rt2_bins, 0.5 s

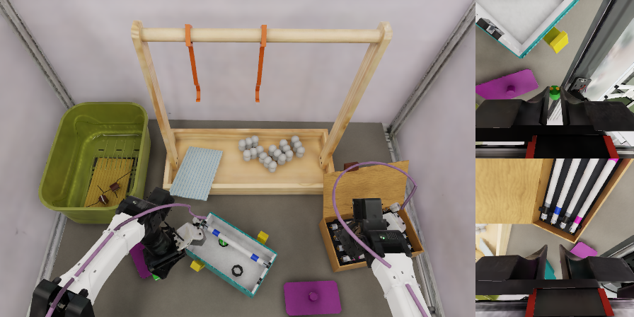R 280 -299 142, 38 -18 -91, -83 -50 -25, 28. L 200 189 119, -27 -31 -91, -86 -35 37, 23. Camera 4 -2 1050, 50 0 -86, 1 -100 1

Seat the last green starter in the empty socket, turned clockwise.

0 122 180 143 107 102 167 141 152 110 146 106 173 182 255
